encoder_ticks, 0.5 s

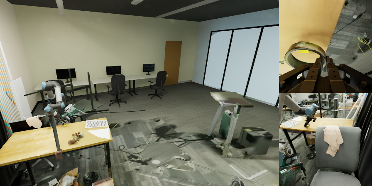R joints -299 -133 -85 -55 124 85, 326 609 41, -52 24 -82, -41 -91 0, 8. Camera 1218 2457 1076, -80 -50 -33, -53 85 0
-1350,532,1086,1424,3464,3013,8

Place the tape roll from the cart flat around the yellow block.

-1346,511,1110,1420,3471,3022,0
